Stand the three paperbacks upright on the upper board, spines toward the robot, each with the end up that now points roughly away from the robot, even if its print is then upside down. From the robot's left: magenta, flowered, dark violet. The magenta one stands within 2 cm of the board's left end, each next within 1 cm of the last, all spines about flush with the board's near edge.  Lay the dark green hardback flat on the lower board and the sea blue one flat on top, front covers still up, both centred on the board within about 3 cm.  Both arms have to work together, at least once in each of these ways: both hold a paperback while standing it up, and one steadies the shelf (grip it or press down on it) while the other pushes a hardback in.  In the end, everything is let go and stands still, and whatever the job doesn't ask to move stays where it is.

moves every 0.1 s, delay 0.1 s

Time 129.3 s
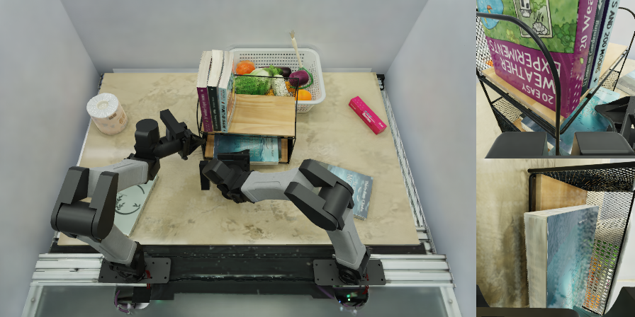C561 R513730378504553585499415553051 L477715382580525555557498418003

R492480517505500504500 L500497497
R493480515505501503500 L500497497
R493480514505501503500 L500497497
R493480514505501503500 L500497497
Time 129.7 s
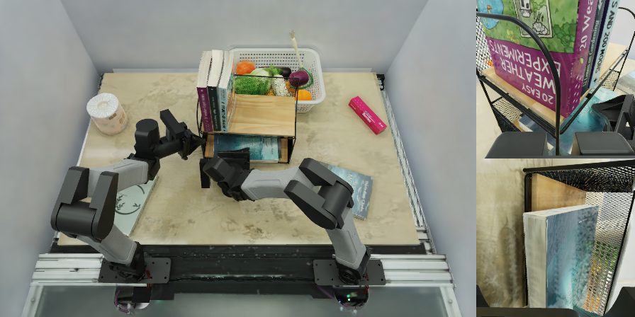C561 R512730379503553585499415553051 L477715382580525555557498418003

R494480514505501503500 L500497497
R495481512505501503500 L500497497
R498486508503501502500 L500497497
R500491503 L500497497
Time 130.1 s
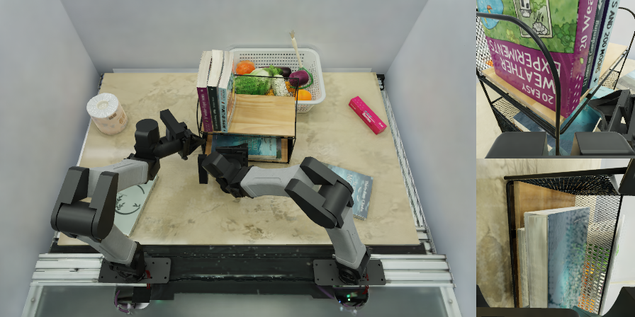C561 R510727382502551586501414551051 L477715382580525555557498418003

R501494501 L500497497
R501496500 L500497497
R501496500 L500497497
R501496500 L500497497
R501496500 L500497497
R501496500 L500497497
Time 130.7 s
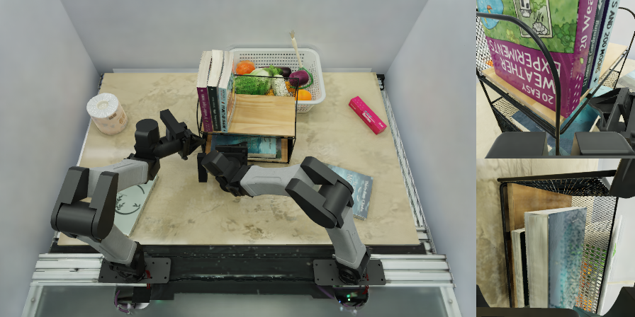C561 R510726382502550586501414550051 L477715382580525555557498418003

R501497500 L500497497
R501497500 L500497497
R501497500 L500497497
R500497500 L500497497
R500498500 L500497497
R500497500 L500497497
R500498500 L500497497
R500498500 L500497497
R500498500 L500497497
R500498500 L500497497
R500498500 L500497497
L500497497
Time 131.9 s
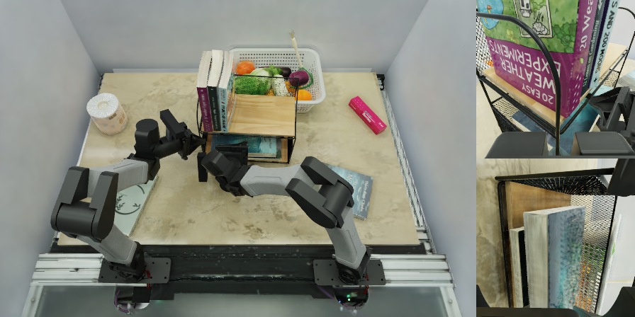C561 R511726382503550587501413550051 L477715382580525555557498418003

L500497497
L500497497
L500497497
L500497497
R501501495 L500497497501501500538
R501502490500501500500 L500497497501501500538
